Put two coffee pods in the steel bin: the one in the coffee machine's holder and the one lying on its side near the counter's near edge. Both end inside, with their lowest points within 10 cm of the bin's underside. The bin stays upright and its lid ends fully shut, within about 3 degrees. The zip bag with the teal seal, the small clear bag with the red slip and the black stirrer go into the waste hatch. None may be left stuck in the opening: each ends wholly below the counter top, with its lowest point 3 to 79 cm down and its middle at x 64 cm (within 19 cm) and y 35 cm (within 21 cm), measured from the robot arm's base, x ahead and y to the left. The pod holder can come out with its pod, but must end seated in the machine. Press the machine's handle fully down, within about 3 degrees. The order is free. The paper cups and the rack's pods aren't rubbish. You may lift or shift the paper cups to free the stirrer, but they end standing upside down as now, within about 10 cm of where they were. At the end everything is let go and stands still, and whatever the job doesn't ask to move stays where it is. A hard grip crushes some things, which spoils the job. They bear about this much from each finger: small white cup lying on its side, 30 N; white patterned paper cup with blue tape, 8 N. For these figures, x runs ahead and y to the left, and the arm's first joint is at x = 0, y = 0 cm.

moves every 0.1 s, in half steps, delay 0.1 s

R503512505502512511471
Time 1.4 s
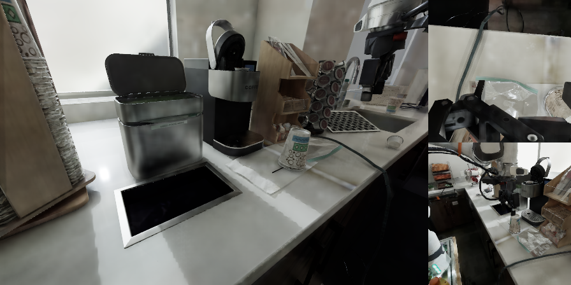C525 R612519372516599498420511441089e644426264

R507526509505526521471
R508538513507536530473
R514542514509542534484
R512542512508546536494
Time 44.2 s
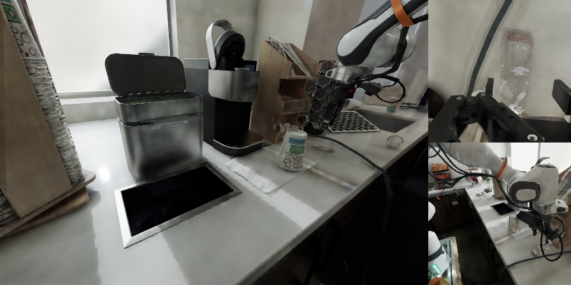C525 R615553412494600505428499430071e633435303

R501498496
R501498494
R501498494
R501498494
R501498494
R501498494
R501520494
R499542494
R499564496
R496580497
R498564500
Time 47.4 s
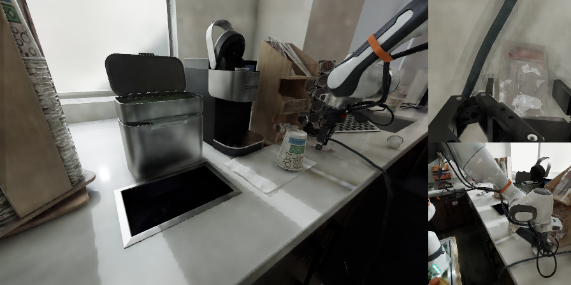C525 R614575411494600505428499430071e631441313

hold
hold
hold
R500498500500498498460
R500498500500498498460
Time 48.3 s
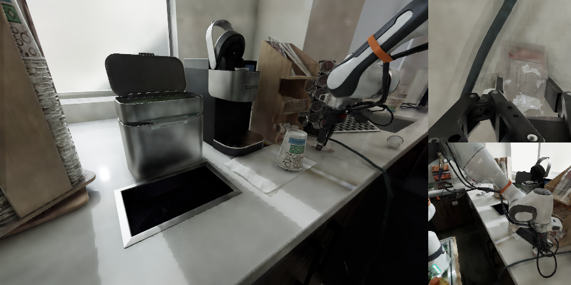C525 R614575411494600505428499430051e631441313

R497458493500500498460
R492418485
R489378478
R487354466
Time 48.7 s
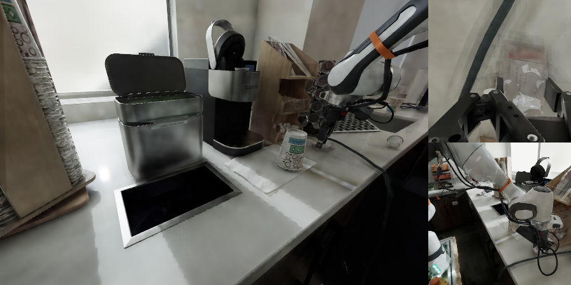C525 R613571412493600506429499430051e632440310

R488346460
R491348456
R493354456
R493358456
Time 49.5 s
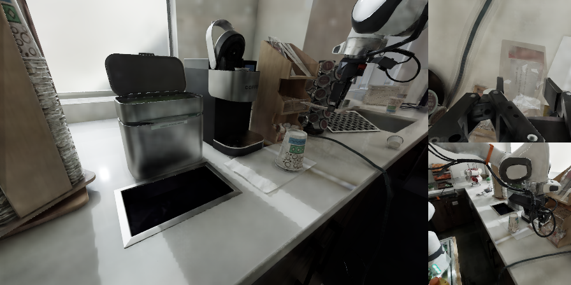C525 R610534405493600507429500429051e635429289

R503502494
hold
hold
R501498504
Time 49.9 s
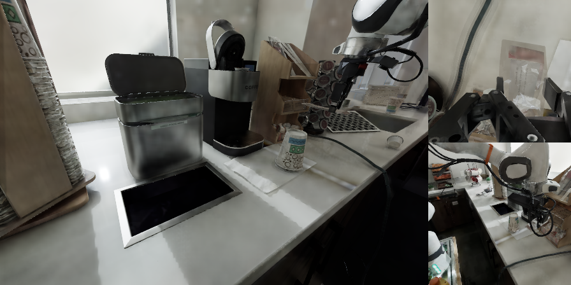C525 R610534404494600505428499430051e635429289

R501498506
R499498506
R499500504
hold
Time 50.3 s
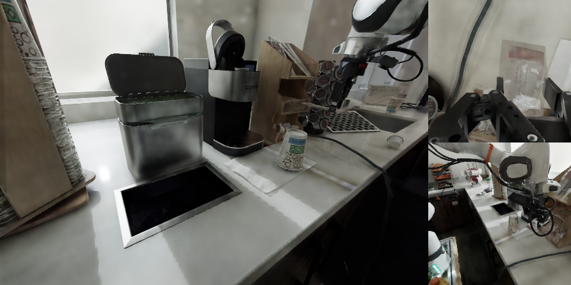C525 R610534404494600505428499430051e635429289

hold
hold
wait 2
R477498482500492500490
R453496464500484500490
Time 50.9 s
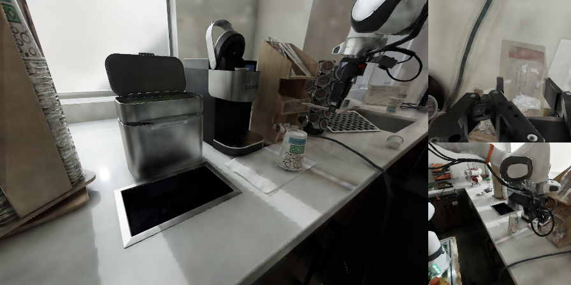C525 R610534404494600505428499430051e635429289

R434494447500478500490
R423492435502474500490
R425490425502472500490
R432488420502472500490
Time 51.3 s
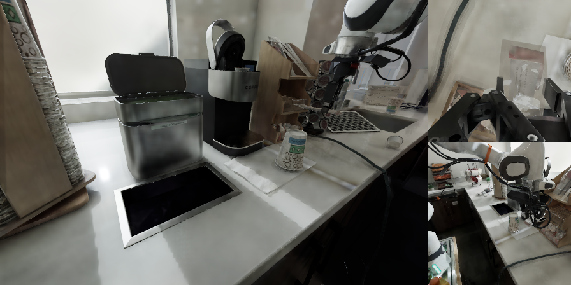C525 R599534400494600503435498424051e634429288

R434490420502472500490
R436490421502472500490
R435492423502472500490
R435494425502472500490
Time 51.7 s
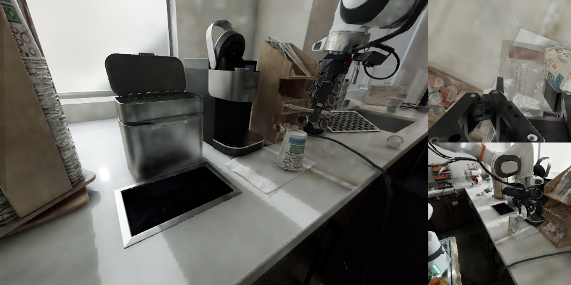C525 R587532391494600502445498417051e633428283

R433494426502474500490
R432496428504474501490
R432496430504476501490
R432496432506476499490
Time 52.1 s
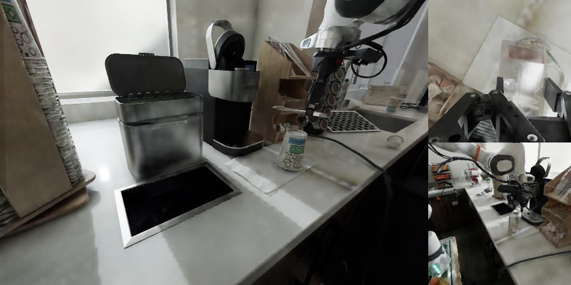C525 R575532382494600502455499411051e632427280

R432498434506478499490
R431498438508478499490
R428500442509480497490
R428500444509482497490
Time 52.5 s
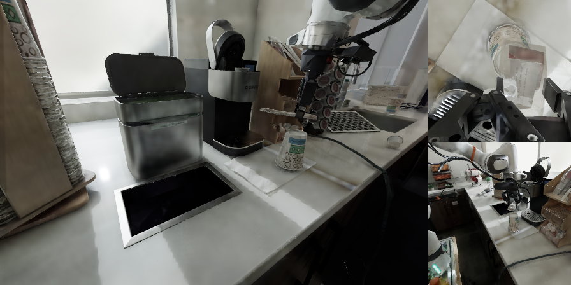C525 R563531373494600502466500406051e631427278

R425502448510482500490
R423502451510482500490
R422506457510482500490
R420510459508482499490
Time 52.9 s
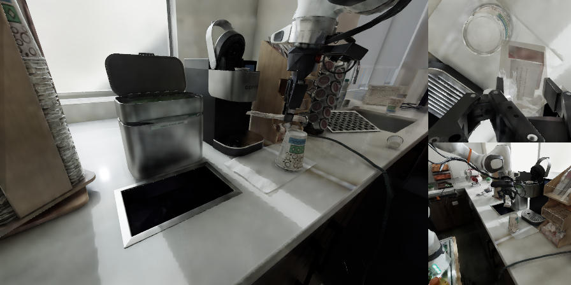C525 R551531365496600504476503403051e629427276

R415516464508482499490
R412520468508482499490
R410526469508482501490
R407528471506482501490
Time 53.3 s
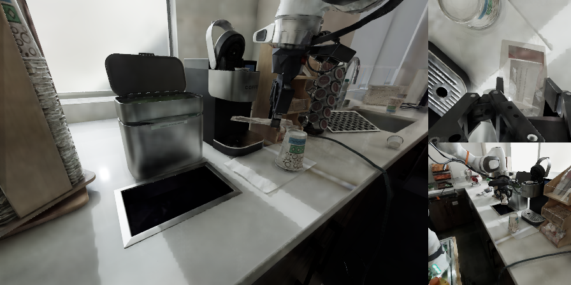C525 R539532358497600507486506401051e626427277

R407532473506482501490
R405534473506482501490
R405538475506482501490
R405540475506482501490
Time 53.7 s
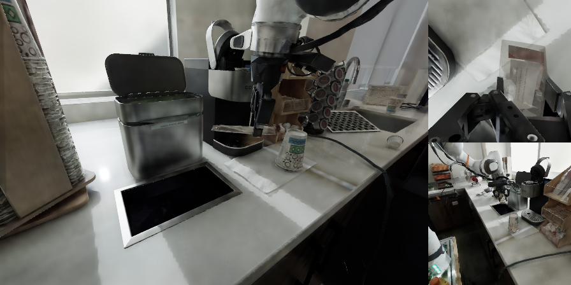C525 R527537352498600509495509401051e621429282

R405544477506482501490
R406546479506482501490
R406550479504480501490
R404550479504480501490
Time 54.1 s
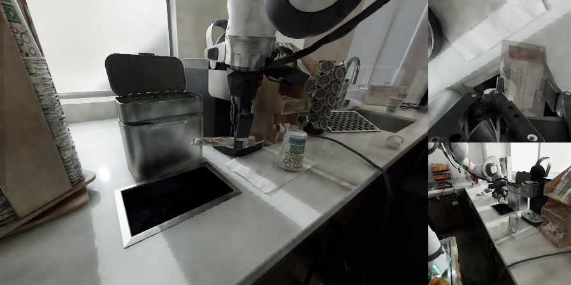C525 R515543348499599512505512401049e614433287

R404550479504482503490
R403550476504482503490
R405554477504482503490
R406556477504480503490
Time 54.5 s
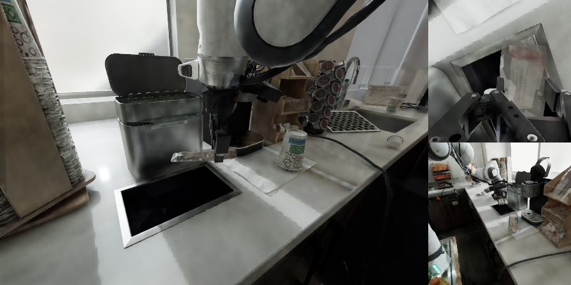C525 R503550344499599514515514402049e605438292

R416566482504484503490
R423576488501486504490
R440580494501492504490
R455576501499496504490
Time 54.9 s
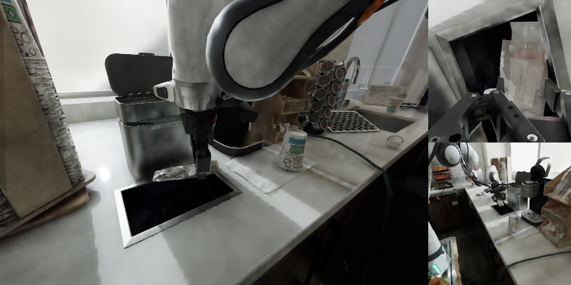C525 R493560341499599516524516404049e597445296

R465566504
R473540504
R477530504501498506490
R481524503501498506490
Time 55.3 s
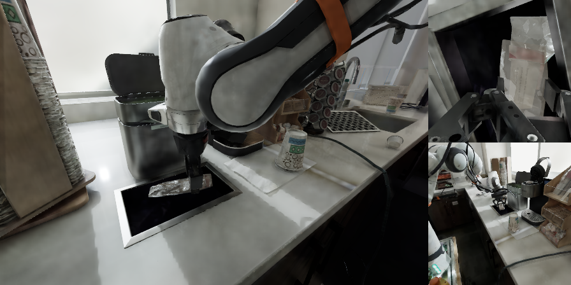C525 R490570341500599515525515404049e592450300

R486522502501500506490
R486522502501500506490
R486520500501500506490
R486520500
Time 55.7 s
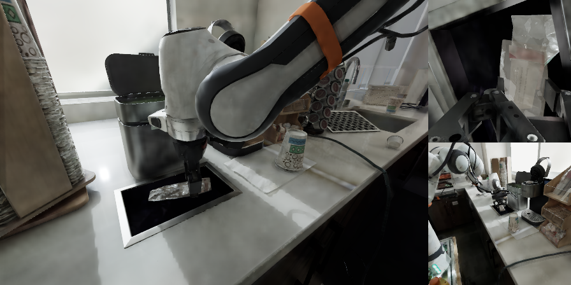C525 R489574341500599516525515404049e590452301

R488518500
R488518500
R488512500
R488508500
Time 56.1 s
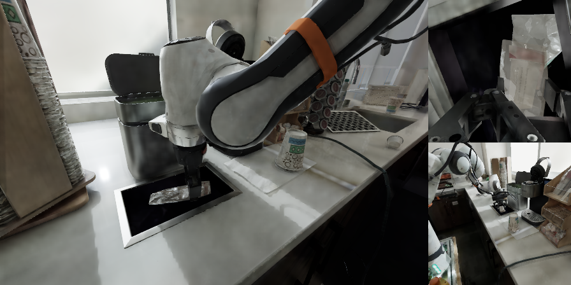C525 R489577342500599516525515404049e589454301

R488502500
R488500498
R488498498
R488498498
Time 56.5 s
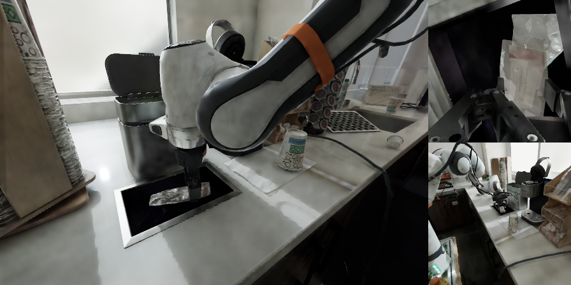C525 R489577342499599516525515404049e589454301

R492500499
R496500499
hold
hold
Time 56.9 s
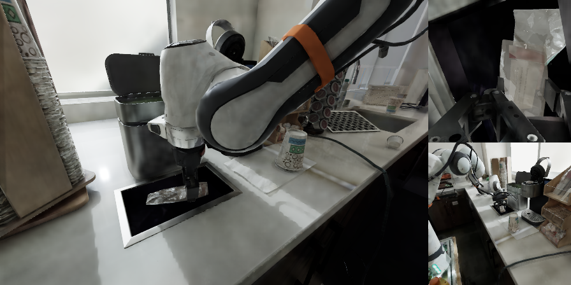C525 R487577342497599516525516404049e589454301

hold
hold
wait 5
R502500498500500500518
R502498498500500500518
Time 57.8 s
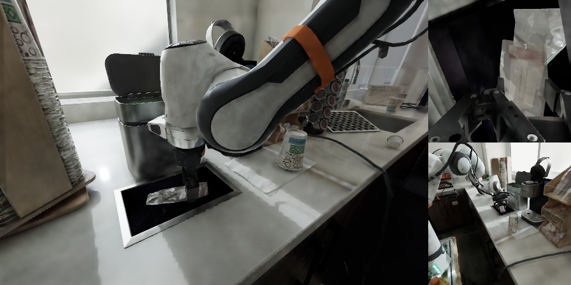C525 R487577342497599516525516404049e589454301

R502498498500500500518
R502496498500500500511
R502496500
R502496500
